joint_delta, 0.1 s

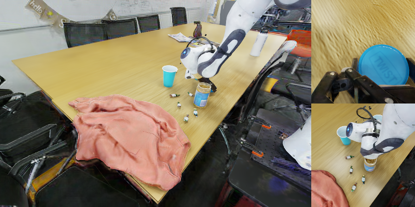R joints -5 39 -7 -111 -44 122 -36, 481 -243 11, -38 -59 -71, -84 54 0, 75. Camera 252 697 533, 46 -65 -60, -79 -61 5

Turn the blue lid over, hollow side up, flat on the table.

R502510498511497499505459
